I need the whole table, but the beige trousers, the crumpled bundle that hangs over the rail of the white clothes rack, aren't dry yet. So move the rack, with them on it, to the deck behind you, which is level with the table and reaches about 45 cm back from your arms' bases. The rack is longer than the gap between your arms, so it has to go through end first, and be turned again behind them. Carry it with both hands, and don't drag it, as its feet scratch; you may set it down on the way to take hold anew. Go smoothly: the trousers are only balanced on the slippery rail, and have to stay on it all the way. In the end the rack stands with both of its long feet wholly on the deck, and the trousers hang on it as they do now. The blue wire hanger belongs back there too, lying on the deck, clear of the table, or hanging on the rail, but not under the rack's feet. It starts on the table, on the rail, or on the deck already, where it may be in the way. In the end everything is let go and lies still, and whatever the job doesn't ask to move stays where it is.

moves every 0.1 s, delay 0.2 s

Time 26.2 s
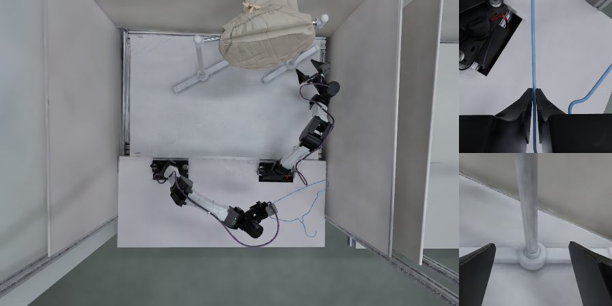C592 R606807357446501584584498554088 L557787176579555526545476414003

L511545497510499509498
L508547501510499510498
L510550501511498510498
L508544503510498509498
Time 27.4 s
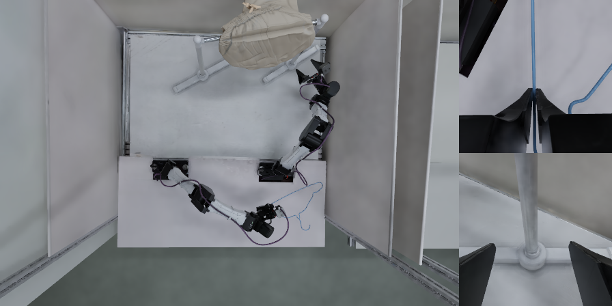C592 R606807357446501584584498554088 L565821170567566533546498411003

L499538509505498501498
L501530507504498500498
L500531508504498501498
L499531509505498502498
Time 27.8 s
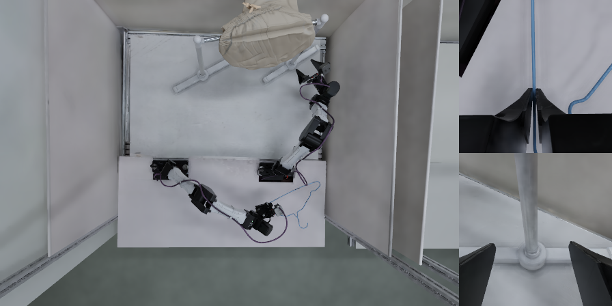C592 R606807357446501584584498554088 L565827170567567533546499411003

L497533509505498502498
L496535510506498503498
L495536510506498503498
L496534510506498503498
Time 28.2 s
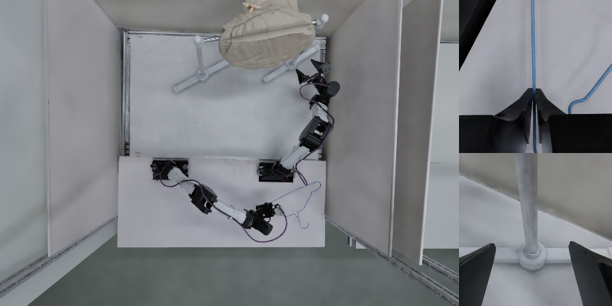C592 R606807357446501584584498554088 L566829170568566533546497411003

L496531510505498502498
L496528510505498503498
L496525510506498503498
L496523510505498503498
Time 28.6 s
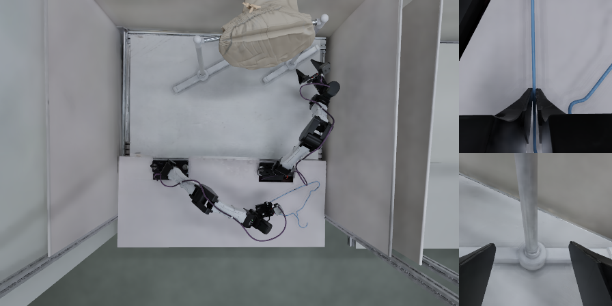C592 R606807357446501584584498554088 L566832170568566533546497411003

L496522510505498502498
L496521510505498502498
L496520510505498502498
L497516508504498502498
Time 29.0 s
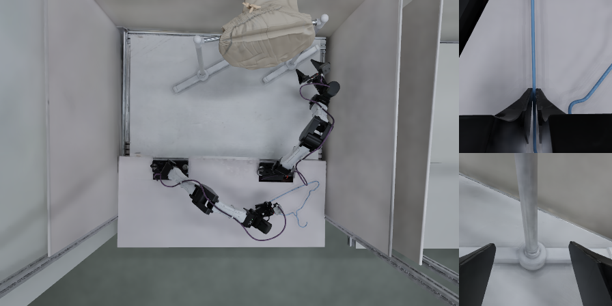C592 R606807357446501584584498554088 L566834170568566533546498411003

L498508505503499501498
L500500503
L500497502
L500497501
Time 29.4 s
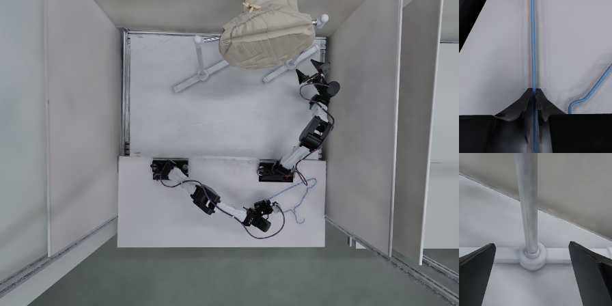C592 R606807357446501584584498554088 L565839172566566537547502412003

L500497501
L500497501
L500497501
L500497500
L500497500
L500497500
L500497501
L500497500499500500540
L500497501499500500540
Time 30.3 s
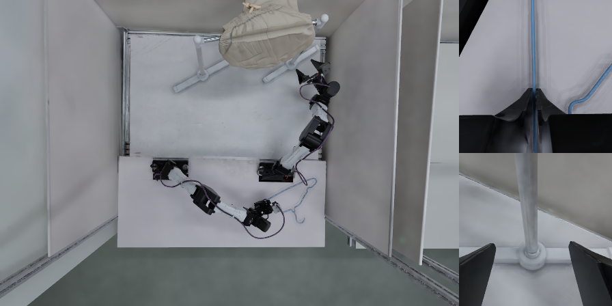C592 R606807357446501584584498554088 L565839172566565537547503412003

L500497500499500500534
L500498499
L499498498
L499498498
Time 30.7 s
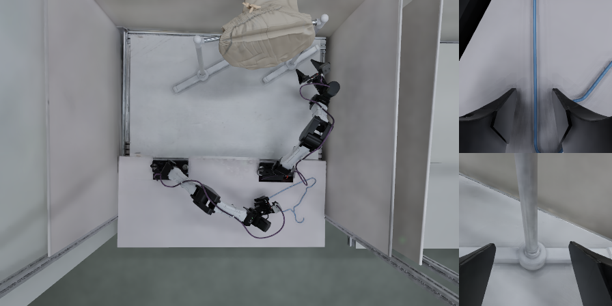C592 R606807357446501584584498554088 L565839173566565538548503412042

L500498499
L500498499
L499498498
L500490498
L499483499
L499461501
L499440503
L496422515500499495500
L492413527501498491500
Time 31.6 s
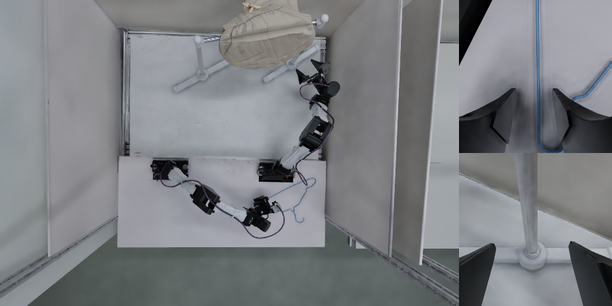C592 R606807357446501584584498554088 L563837173564567538547505412043

L485429537503497490505
L481452543505496492505
L483474542506495493500
L490490530506496495500
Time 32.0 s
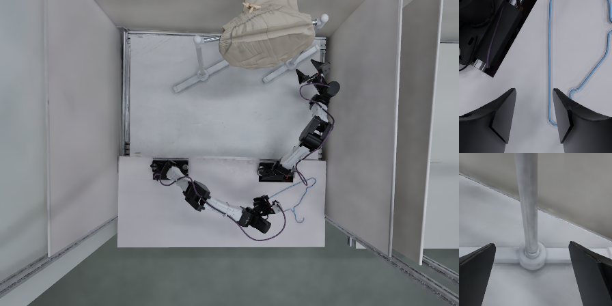C592 R606807357446501584584498554088 L560814180568563537549499413045

L491491529506497493510
L489485530506497491510
L484480537506496489508
L492476531505495488500
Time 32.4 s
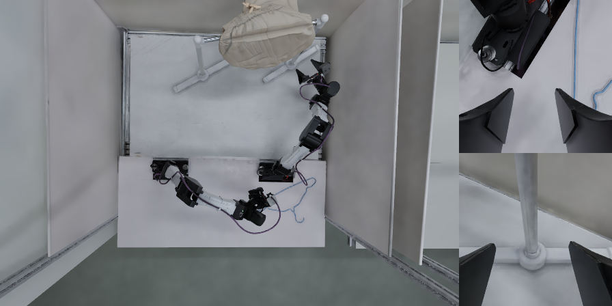C592 R606807357446501584584498554088 L553812191568561542551502414053

L494474531505495487510
L493478532506495488509
L485485537507494490507
L490485532507495491500
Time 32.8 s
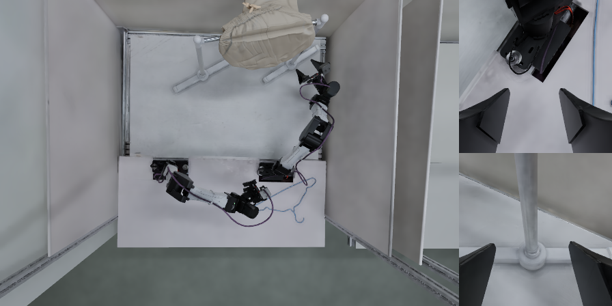C592 R606807357446501584584498554088 L548807201571554545554501416063

L493482533507494490509
L494481534507494489509
L489484541508492490506
L492485535507493491500
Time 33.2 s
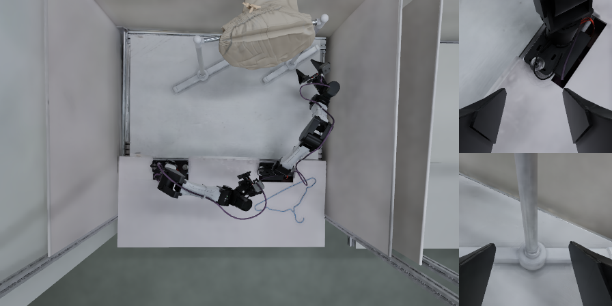C592 R606807357446501584584498554088 L542804211572548550557501418071

L494483535507492491509
L494484535507493491509
L491486542508491492506
L493488536507492493500
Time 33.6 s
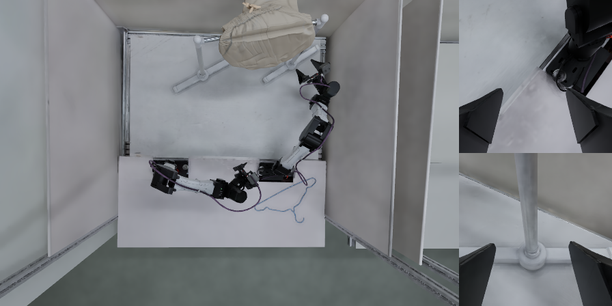C592 R606807357446501584584498554088 L538801222571541557562501421080

L495486536507492492505
L494486536508492492505
L491488543509491493500
L493488536508492494500
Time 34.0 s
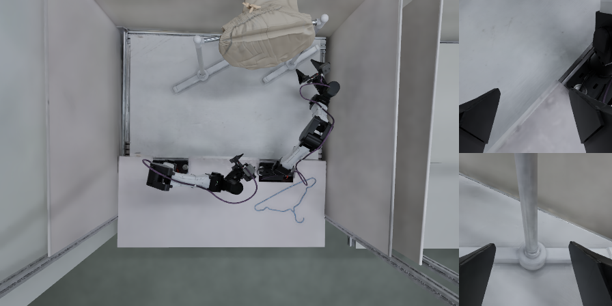C592 R606807357446501584584498554088 L534799234569535563567501426085

L495486535507492493500
L494487536508492493500
L491488542508491493500
L493490535507492494500
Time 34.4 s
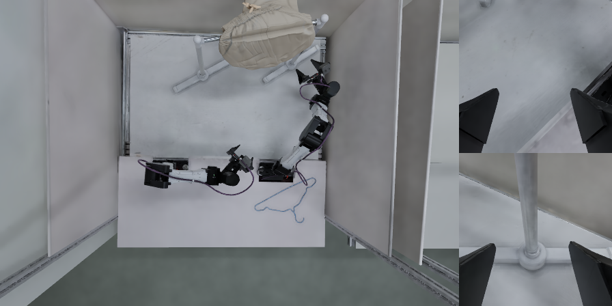C592 R606807357446501584584498554088 L531798246565528570573502432087

L494488535507492494500
L494487535508493494500
L490488542509491495500
L492490534507493495500
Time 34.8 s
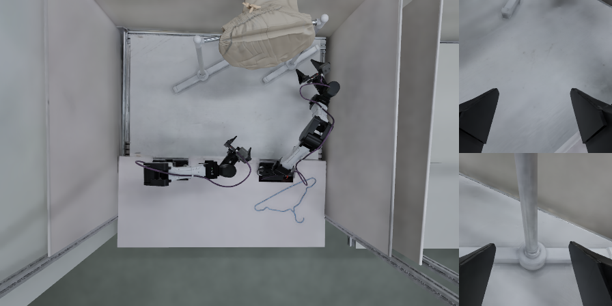C592 R606807357446501584584498554088 L527796258560522577579503438087

L493489532507494495500
L492490532507494495500
L489491539508493496500
L492493532507495497500
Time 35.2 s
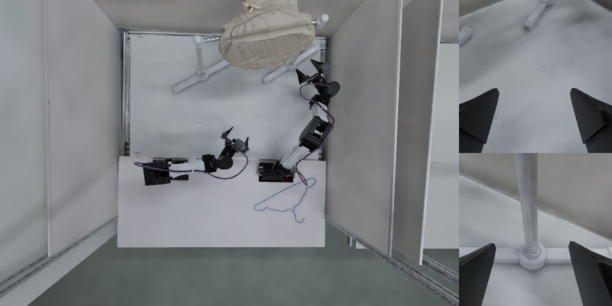C592 R606807357446501584584498554088 L523794270552515584585504447087

L493493531507495497500
L493496531507496498500
L489498537507494499500
L492501530505495500500
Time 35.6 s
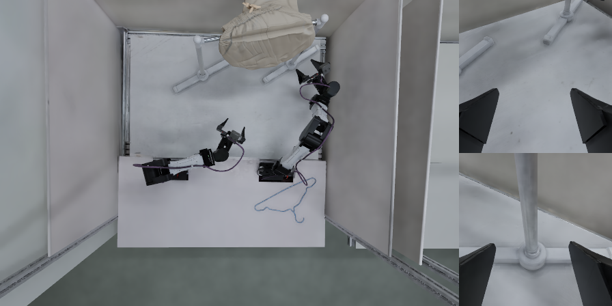C592 R606807357446501584584498554088 L517791281544508589589503455087

L492502529505496501500
L491501530505496501500
L486501536506494501500
L490504530504495501500
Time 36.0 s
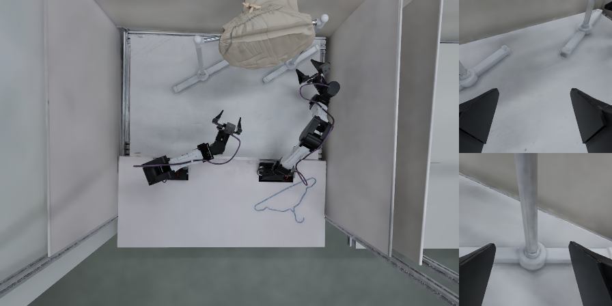C592 R606807357446501584584498554088 L512789290537504593593503463087

L490503529504496501500
L489502529504496501500
L485500535505494501500
L489501530504496501500
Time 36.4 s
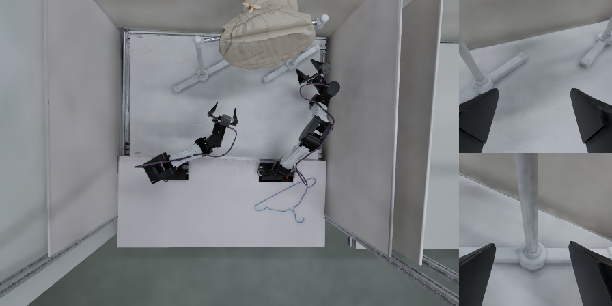C592 R606807357446501584584498554088 L505788302528500596596505472087

L490499529503495501500
L489496531503495500500
L484493536503493500500
L490492532503495499500
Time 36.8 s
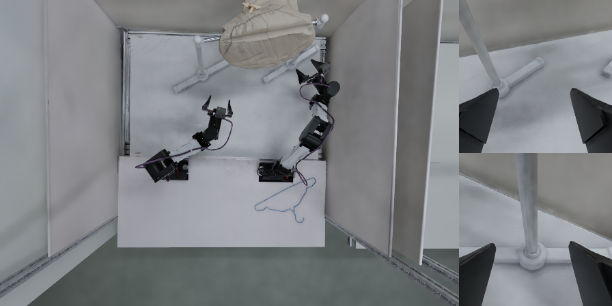C592 R606807357446501584584498554088 L497789311519498598598507481087

L490489532503495499500
L489489532503495499500
L485491535502493499500
L488494531501494500500
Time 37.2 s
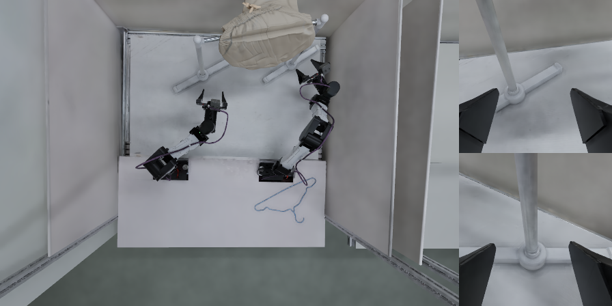C592 R606807357446501584584498554088 L489788320510497599599506490087

L491496527501496501500
L494498524500497501500
L495499523500497501500
L497499521
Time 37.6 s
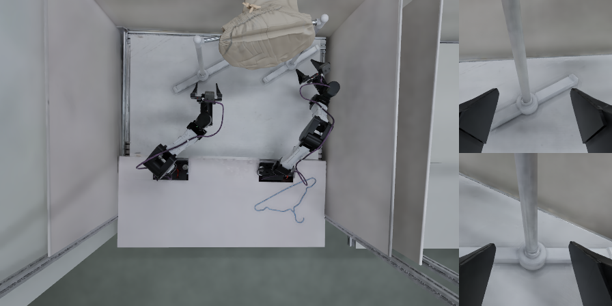C592 R606807357446501584584498554088 L481785327501496600600505500087

L500500518500499501500
L502500516
L504500516500500501500
L504500516
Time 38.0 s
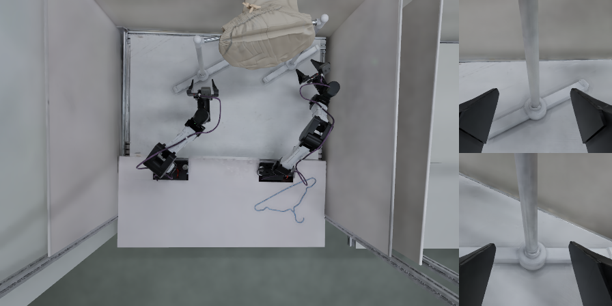C592 R606807357446501584584498554088 L476785331496496600600506504087

L504500516500500501500
L504500516
L506500514
L508500512
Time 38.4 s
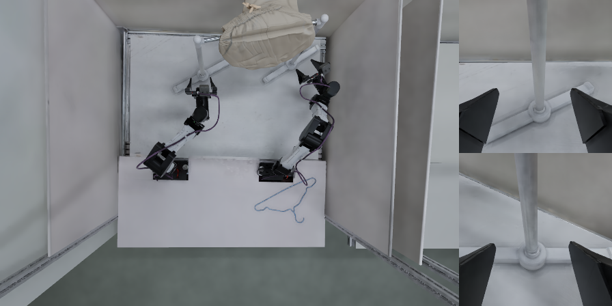C592 R606807357446501584584498554088 L474784333494496600600506507087

L510501511
L511501510
L511501510
L509501508
